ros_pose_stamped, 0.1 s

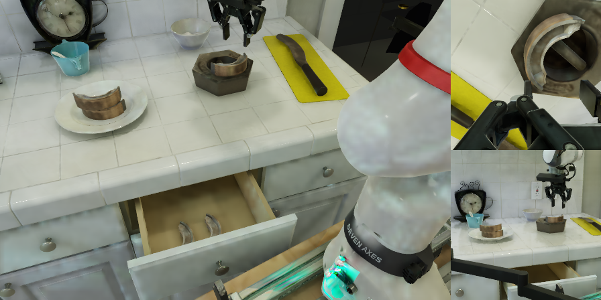R 536 -59 340, 10 -13 -99, 89 46 3, 55. Camera -130 374 714, 62 -38 -69, -51 -86 1
pose: {position: {x: 0.5357, y: -0.0586, z: 0.3404}, orientation: {x: 0.520, y: 0.850, z: -0.028, w: 0.076}}
gripper: {position: 0.0548}

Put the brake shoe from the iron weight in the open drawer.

pose: {position: {x: 0.5134, y: -0.0543, z: 0.3143}, orientation: {x: 0.546, y: 0.835, z: -0.035, w: 0.054}}
gripper: {position: 0.0552}
